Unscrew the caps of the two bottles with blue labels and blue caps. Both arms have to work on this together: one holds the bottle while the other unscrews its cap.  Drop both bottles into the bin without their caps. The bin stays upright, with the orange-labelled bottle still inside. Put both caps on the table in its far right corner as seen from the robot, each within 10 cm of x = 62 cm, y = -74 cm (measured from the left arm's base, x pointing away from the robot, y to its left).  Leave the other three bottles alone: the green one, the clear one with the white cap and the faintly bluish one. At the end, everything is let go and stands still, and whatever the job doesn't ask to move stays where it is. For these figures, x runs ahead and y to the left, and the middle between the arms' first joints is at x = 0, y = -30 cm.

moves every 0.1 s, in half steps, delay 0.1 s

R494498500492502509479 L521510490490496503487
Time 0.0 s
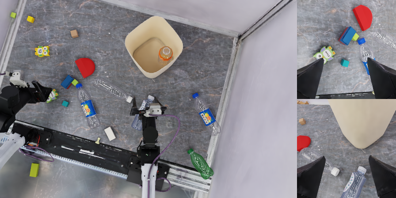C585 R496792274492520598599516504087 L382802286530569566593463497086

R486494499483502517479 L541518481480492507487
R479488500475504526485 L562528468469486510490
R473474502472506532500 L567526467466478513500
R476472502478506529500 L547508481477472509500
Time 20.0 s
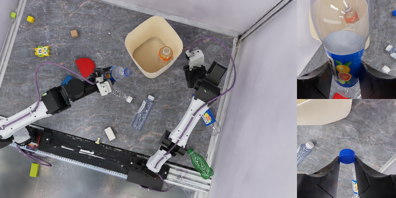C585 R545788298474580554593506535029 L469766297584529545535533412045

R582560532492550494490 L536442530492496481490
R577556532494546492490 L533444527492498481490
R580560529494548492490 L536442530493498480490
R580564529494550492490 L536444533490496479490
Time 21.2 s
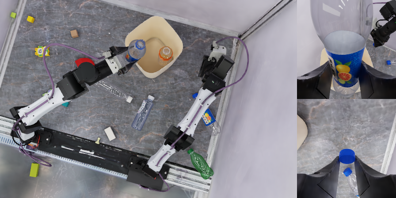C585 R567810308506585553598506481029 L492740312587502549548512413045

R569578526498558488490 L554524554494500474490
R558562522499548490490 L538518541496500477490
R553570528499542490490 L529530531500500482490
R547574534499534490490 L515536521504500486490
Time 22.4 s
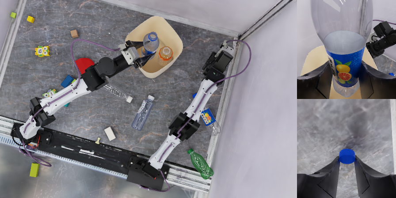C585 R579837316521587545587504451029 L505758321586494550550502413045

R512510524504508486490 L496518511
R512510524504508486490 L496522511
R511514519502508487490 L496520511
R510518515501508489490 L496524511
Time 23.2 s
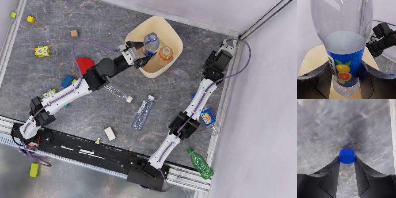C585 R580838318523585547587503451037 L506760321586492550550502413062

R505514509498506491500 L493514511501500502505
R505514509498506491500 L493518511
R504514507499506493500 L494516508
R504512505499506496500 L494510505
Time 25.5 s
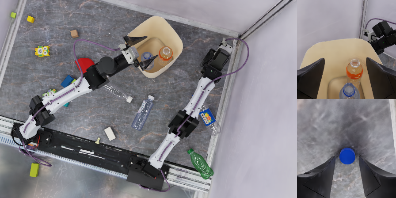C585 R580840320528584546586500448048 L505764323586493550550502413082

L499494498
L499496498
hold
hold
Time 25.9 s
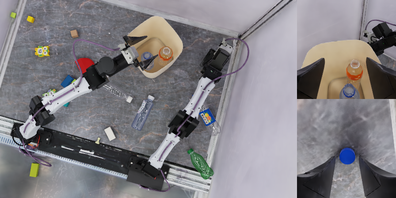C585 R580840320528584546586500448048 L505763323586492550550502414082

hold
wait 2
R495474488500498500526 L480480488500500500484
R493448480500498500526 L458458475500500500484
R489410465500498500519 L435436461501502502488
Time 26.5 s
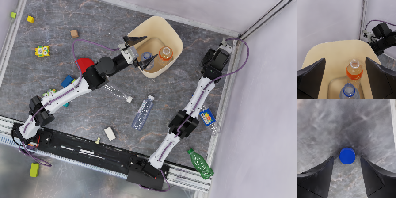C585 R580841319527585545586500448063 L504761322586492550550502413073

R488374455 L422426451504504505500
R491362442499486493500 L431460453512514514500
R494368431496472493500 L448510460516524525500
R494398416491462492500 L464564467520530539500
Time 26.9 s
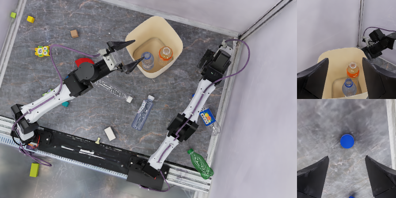C585 R577830314525586544587500451073 L491741313587486547548506412067

R493428409485456494500 L471600475520532546500
R488450400479454497500 L473612471521534550500
R488452403481450496500 L468600462524536547500
R485454402481448496500 L461582454526536543500
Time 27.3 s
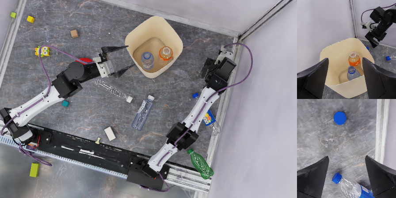C585 R577822301519589541594496467073 L485746308594496533533523408067

R485454402482448494500 L457576452526536540500
R487458404484448493500 L454578452526536540500
R487466404484448493500 L454586455526538540500
R487474404482448494500 L454598455525538542500
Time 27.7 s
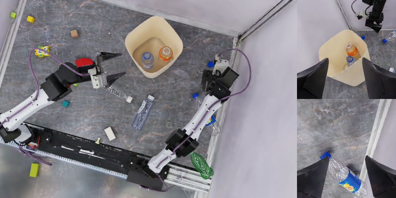C585 R576820287511593534599493488073 L477747300598505518514541410067

R489478404483448496500 L454604455523538543500
R489482404483448496500 L453604454523538543500
R487486401483448496500 L451602452523538543500
R485486408483450496500 L453600456521534540500
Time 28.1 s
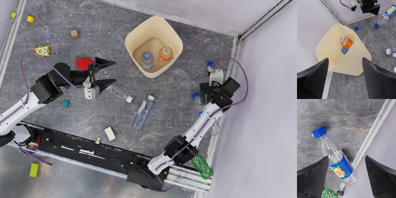C585 R575820273505596527599492511073 L470752293598518504493556418067

R487484419488454495500 L458596462517530538500
R490482432490460495500 L466594469510526533500
R493482451493472495500 L477586483503518529500
R494482458493476495500 L485578489498514523500
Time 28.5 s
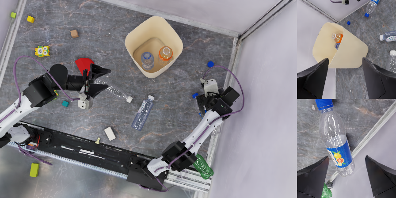C585 R573821262501598521595493530073 L464756287595529494476565428067

R495484463493480495500 L489572493496510519500
R492486460492482496500 L490564495494508518500
R495484460492486496500 L490560495493508516500
R496482461495486497500 L490558495492508515500
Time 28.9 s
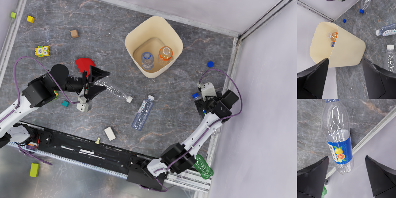C585 R573822259500598519592493539073 L462758285594534492470566431067

R495482463495488497500 L492556496493506514500
R493484461495488497500 L492552496492506512500
R495482463495488497500 L492552496492506512500
R495482470495492497500 L496554498490506513500
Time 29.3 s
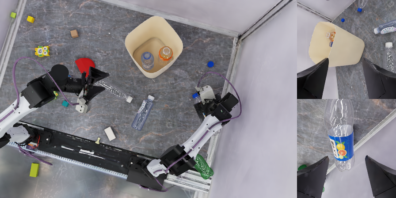C585 R573822255499599517590493544073 L461759285593536491467567433067

R496482477496494498500 L497556500489504512500
R496482480 L498556501489504512500
R494484481 L500554503488502510500
R496484483 L500554503488502510500
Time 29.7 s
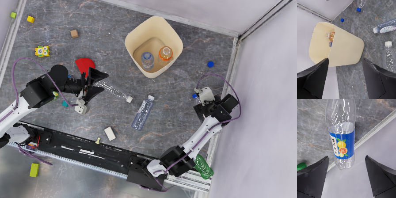C585 R573822254499599516589493546073 L460759284592537490466567434067

R496484483 L501550504488502510500
R496484485 L504538502491502508500
R497486490 L507526502494502505500
R498494494 L507524502494502505500
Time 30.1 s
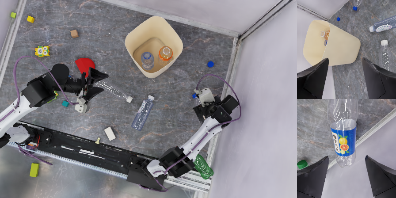C585 R573820253499599515588493546073 L459763284591539488464564432067

L505518503
L503510503
hold
L500494500
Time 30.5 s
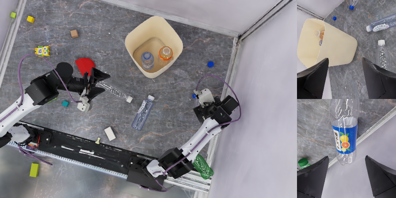C585 R572819252500599515588493547073 L460767284590541486462561431067

L500492500
L500492500
L500492500
L500492500
L500492500
L500492500
L500492500
L500492500
R505532493 L500492500
R510560487 L500492500
R513578481 L500492500
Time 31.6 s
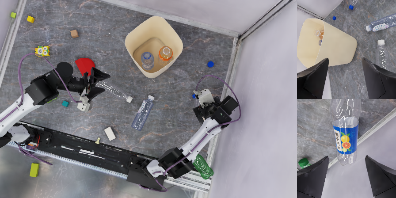C585 R572821251498599514588495547073 L460767284590541486462561431067

R519582494503498495500 L500492500
R521584509506496492500 L500492500
R519572516506496492500 L500492500
R517566517505496493500 L500492500
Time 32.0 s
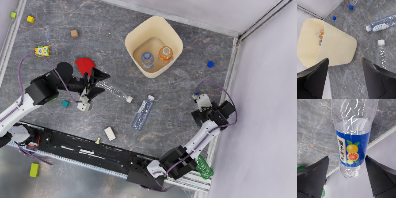C585 R571833247497599513589496546073 L460767284590541486462561431067

R517558517505498496500 L500494500
R516544515505498496493
R510532512503498497493
R508522509502498499460
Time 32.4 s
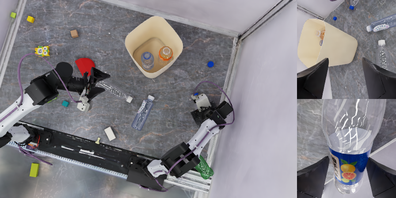C585 R573841248499599514588494546070 L460766284590541486462561431067

R506514508502498499460
R505512506500498500460
R504512505500498500460
R504512505500498500460
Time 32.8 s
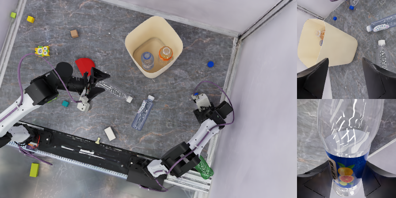C585 R573841248500599515588493547048 L460766284590541486462561431067

R503512503500498500460
R503512503
R503512503
R503510503
R501510504
R501480504
R501450504
R501444504
R501418504
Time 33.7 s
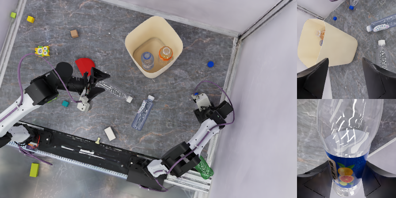C585 R574840249500599515588493547048 L460766284590541486462561431067

R497400500
R495382497
R490398495
R468398496505496503490
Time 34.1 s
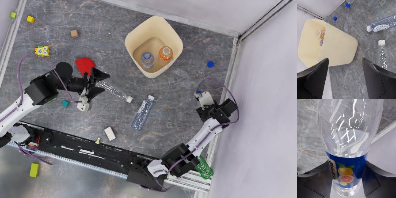C585 R576832250500599515588493548048 L460766284590540486462562431067

R443398498512490505490
R440394504517488504490
R425394517524484503490
R409408525525482505490
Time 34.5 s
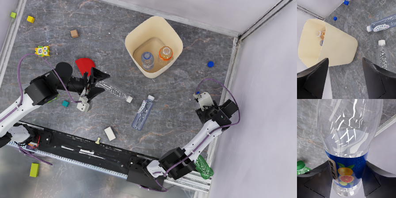C585 R572824249498599516587494549048 L460766284590540486462562431067

R390424531526478509490
R403446522519482510490
R403452519519484510490
R402452520522484510490
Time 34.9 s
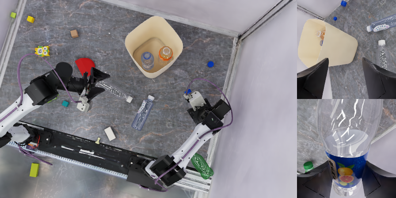C585 R562816253495597525582490556048 L460766284590540486462562431067

R388452522523482512490
R409450522522486507490
R409448522523486509490
R406454522523488509490
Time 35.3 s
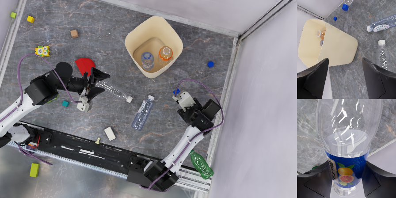C585 R550813255489595530577489563048 L460766284590540486462562431067

R392456524525486511490
R410456521523490509490
R411452525525490511490
R410456524526490512490
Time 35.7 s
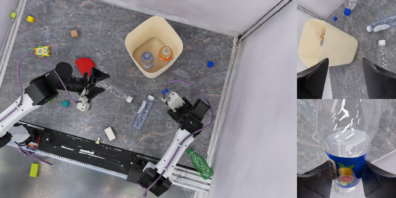C585 R539811257484592535572487568048 L460766284590540486462562431067

R393458525526486512490
R409460519523490512490
R412454520525490511490 L496504498503502503500
R410456521526490512490 L490508495507504505500
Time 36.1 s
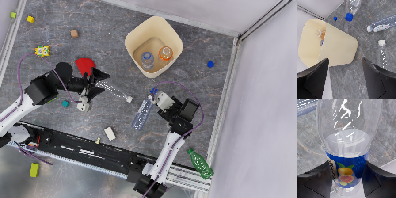C585 R528808260479589540568484572048 L460766284590540486462562431067

R393458520526486515490 L488510492509506508500
R412460517523488515490 L488512492506504508500
R412456517524490513490 L481516487508506512500
R411458518524490513490 L476518487509508513500
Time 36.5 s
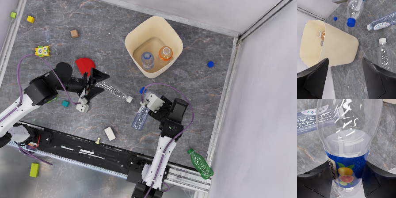C585 R517806262473585545563480575048 L460766284590542486460564435067

R392458518526484515490 L470522483511512517500
R412458514523488515490 L474518485509508513500
R415454514526490515490 L470514483510510515500
R412456514526490515490 L465512483510512515500
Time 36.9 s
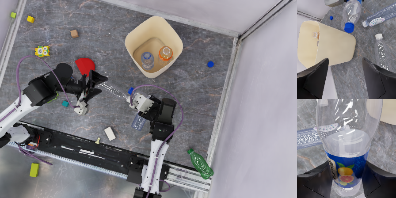C585 R505804265468581548558476578048 L457768282587546483454565440067

R399456514527486516490 L460512481511512517500
R414454513523488515490 L466508484509510513500
R428456514523490515490 L473506484508510512500
R437458512520492514490 L480504483506508510500
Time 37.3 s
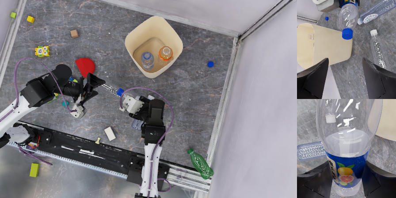C585 R494802266462577552553472580048 L454770280584551481447565446067

R438462508519492513490 L486504483506506510500
R443460507519492513490 L487504482505506512500
R451460505518494511490 L490502482503506510500
R459462504518496511490 L491500484505504509500
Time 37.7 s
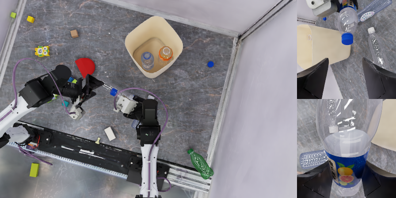C585 R488801268458573553550470581048 L452770279582554480444566449067

R462462501515496511490 L494506481502504509500
R463464500515496511490 L494508481502504509500
R464462501513496510490 L493506482502504509500
R464464501513496510490 L493506485502504509500
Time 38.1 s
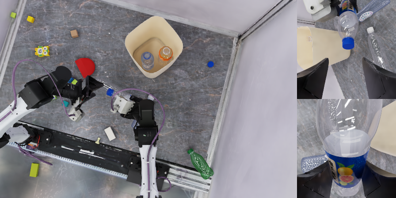C585 R484800268455571554549469581047 L452770277581556479442566452067

R470464499513496510490 L494504487501504507500
R477466498512498508490 L495500488501502507500
R482468497511500507490 L495502488500502506500
R483468496511500507490 L497502490500502506500
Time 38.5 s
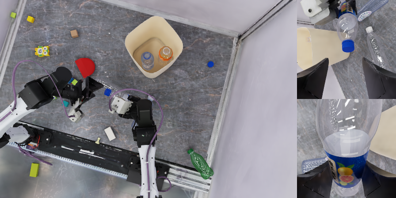C585 R482800269454570554548468582047 L451770277580557479441566453067

R483470496511500507490 L495506491500502506500
R486470496511500507490 L496504493
R487472498510500505490 L499504496
R492482499507500505490
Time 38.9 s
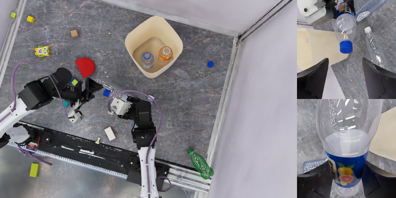C585 R481797269453568557549466581047 L451770276579558479440565453067

R494494500
L501504502
L501504502
L501504502
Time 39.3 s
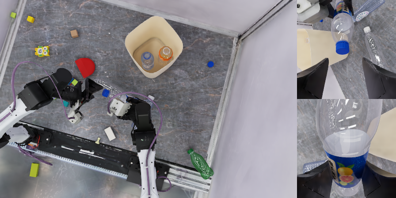C585 R480796269453566558550465580047 L451770275578559479439564453067

hold
L501504502
hold
hold
hold
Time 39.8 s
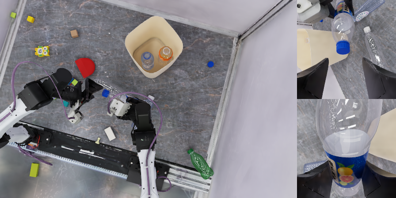C585 R480796268452566558549466580047 L451770275578559479439564453067

hold
L511508507492504491500
L522512510484510482500
L532520504484512482500
L540528498487510488500
L539526493491506492500
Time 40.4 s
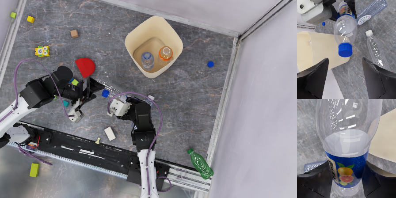C585 R480796268452566558549466580047 L453771276580554475441566453067

L535520489492504494500
L524516488492504496484
L515514487493504498483
L509516489492502499487
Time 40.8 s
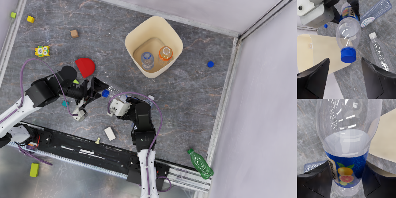C585 R480796268452566558549466580047 L457772276582552474443568454057

L508514491492502499500
L505516490490502501500
L504514489490502501500
L504512489491502502500
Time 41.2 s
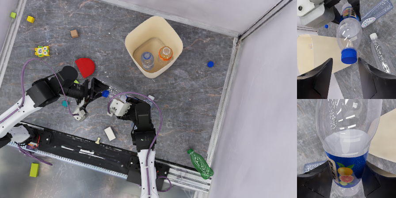C585 R480796268452566558549466580047 L457773276582551474443568454051

L504510492493502501460
L503504495497502500460
L502502499499500498460
L500500500500500500472
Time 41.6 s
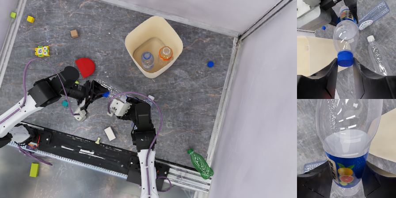C585 R480796268452566558549466580047 L458774275581551472442566452029

L500498500500500500472
L500496500502500499472
L498496501462476514490
L498496501423454526490
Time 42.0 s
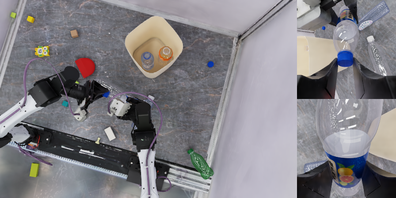C585 R480796268452566558549466580047 L458775275581551472442565451029

R498496501 L498496501389432539490
R498494504 L496494501368420546490
R495494504 L495492497360416548490
R494492505 L490492495354412550490
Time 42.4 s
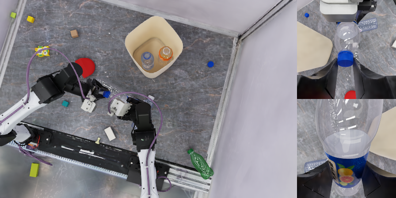C585 R481797268453567557550466580047 L459775275581551471454526415029

R494492505 L490492495352412552490
R494492505 L489492493351412553490
R495492507 L488490492351412553490
R497492505 L489490491349412554490
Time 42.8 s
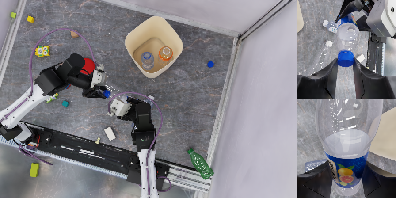C585 R481797268453567557549466580047 L458775276582550472495458409029

R497492505 L491490489349412554490
R497492505 L495492488348414553490
R497494505 L494494490348412553490
R500496503 L495494491350414551490
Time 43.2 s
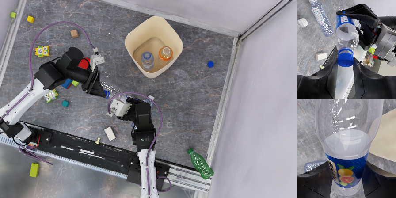C585 R480797268452566557549466581047 L457775276582551472540416463029

R500494506 L494490492379430542490
R499492508 L489482496412446532490
R499492508 L482474500446466520490
R499492508 L474470504471478512490
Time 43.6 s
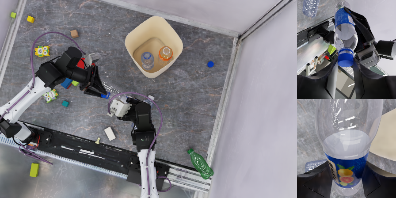C585 R480797268452567557549467581047 L456775276581550470558424528029

R501494504 L474472501484488506490
L471474496491494505490
R503502497 L468472496497496503490
R505504496 L465472499
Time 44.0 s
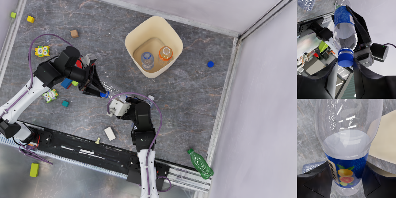C585 R479795269451565558548464580047 L456774276581550469558429539029

R506506495 L462470501
R507506496 L460468502
R507506496494502500490 L461468504
R507506496 L467468502508498501490
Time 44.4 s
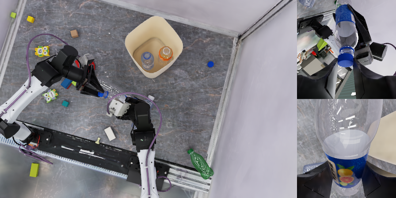C585 R479795269451564558548465580047 L453773277581550468559431542029

R506510495 L474466501510500499490
R505514490495500497490 L479466500510500497490
R505516490493500498490 L482466500512500495490
R505516490493500498490 L483468501512500495490
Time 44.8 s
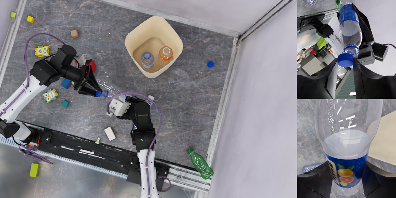C585 R479794270451564559549464580047 L452773277580551467560433543029

R504516492493500498490 L483468501512500495490
R502512493 L484470503512500495490
R500510494 L487474500510498497490
R500506494 L492486499506498498490
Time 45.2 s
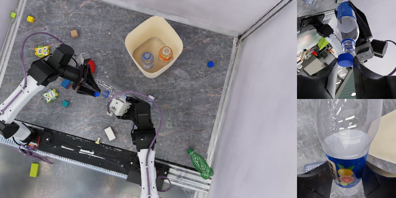C585 R480795269451565558549466580047 L450770277581550469559430541029

R500504497
L503510503
L505514506
L505514506
